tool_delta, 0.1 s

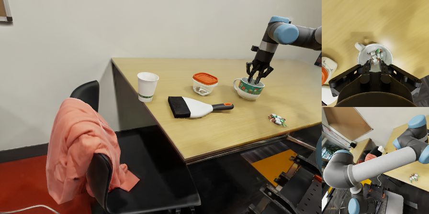R 540 320 935, 0 100 -1, 99 0 -13, 26. Camera 421, 8 51 86, 99 -16 0

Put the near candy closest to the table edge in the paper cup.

R501500478500501500500
